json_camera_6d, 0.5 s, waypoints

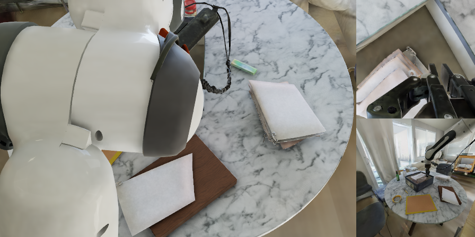R -20 -133 973, 9 56 83, -60 69 -40, 14. Camera 869, -9 -55 -83
{"arm": {"position": [-0.020, -0.133, 0.973], "rotation": [0.794, 0.459, -0.398, -0.600, 0.693, -0.400], "gripper": 0.014}}

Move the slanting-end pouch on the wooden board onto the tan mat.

{"arm": {"position": [-0.021, -0.140, 0.959], "rotation": [0.796, 0.460, -0.394, -0.600, 0.692, -0.402], "gripper": 0.014}}
